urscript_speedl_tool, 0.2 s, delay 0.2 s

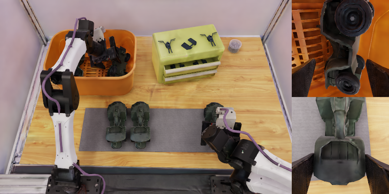R 264 894 363, 10 60 79, 99 -5 -9, 78. L -168 866 697, 43 82 37, 89 -46 0, 84. Camera 969, -1 86 51, 100 1 0

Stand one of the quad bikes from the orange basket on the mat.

speedl(in_tool([0.002, 0.001, -0.001, 0.02, 0.00, -0.03]), a=5) # right
rq_move(68) # right
speedl(in_tool([0.000, -0.003, 0.001, 0.01, -0.01, 0.01]), a=5) # left
rq_move(0) # left
